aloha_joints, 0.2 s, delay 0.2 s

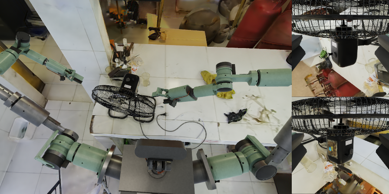R joints 55 57 -19 -113 124 30 -80, 294 -3 471, 18 71 -68, 3 69 72, 75. L joints -75 33 -85 81 -15 94 -151, 409 437 422, -21 -84 -50, 29 43 -86, 74. Camera -114 37 1235, 47 3 -88, 6 -100 0
[-1.315, 0.570, -1.475, 1.420, -0.259, 1.643, -2.629, 0.98, 0.957, 0.997, -0.332, -1.976, 2.163, 0.522, -1.402, 0.99]

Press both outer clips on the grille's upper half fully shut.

[-1.301, 0.519, -1.489, 1.412, -0.236, 1.639, -2.622, 1.00, 0.957, 0.997, -0.332, -1.976, 2.163, 0.522, -1.402, 1.00]
